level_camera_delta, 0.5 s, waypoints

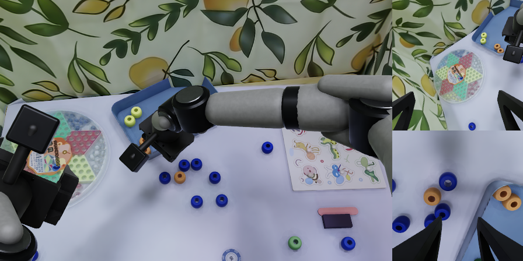R -66 741 408, -7 100 0, -73 -5 68, 39. L -225 459 243, -8 59 80, 87 43 -23, 89. Camera 827, 0 85 53, 100 0 0

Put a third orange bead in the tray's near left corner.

R525516475499514494501
